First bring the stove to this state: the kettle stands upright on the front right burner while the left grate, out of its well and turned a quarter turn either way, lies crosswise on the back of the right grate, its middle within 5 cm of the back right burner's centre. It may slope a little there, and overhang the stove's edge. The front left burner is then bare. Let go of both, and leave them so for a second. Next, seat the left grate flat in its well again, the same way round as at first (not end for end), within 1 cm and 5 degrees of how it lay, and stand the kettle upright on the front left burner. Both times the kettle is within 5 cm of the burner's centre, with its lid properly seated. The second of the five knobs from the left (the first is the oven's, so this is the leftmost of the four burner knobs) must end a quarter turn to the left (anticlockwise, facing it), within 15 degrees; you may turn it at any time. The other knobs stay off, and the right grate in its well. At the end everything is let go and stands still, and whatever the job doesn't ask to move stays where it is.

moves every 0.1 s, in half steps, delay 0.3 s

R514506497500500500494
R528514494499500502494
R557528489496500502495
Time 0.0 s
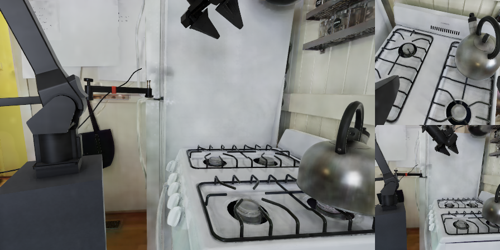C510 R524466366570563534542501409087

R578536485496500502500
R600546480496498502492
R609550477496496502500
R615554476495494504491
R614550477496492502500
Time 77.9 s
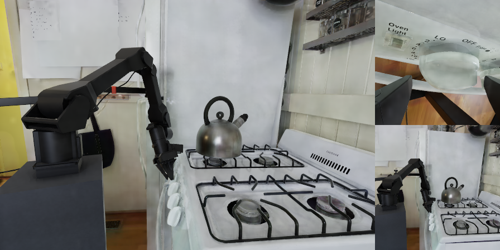C510 R482581410532590470533460415064

R497498498
hold
hold
hold
hold
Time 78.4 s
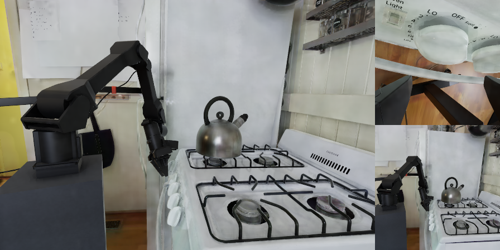C510 R480579409532590470533459415064

hold
hold
hold
hold
hold
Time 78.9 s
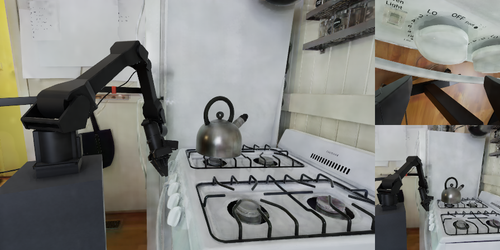C510 R479579409532590470533459415064

hold
hold
hold
hold
hold
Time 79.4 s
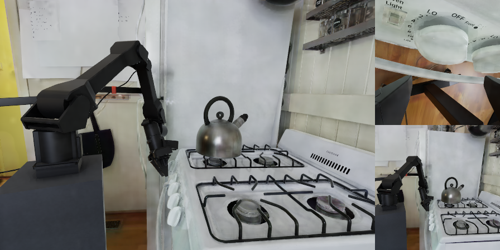C510 R480579409532590470533459415064

done
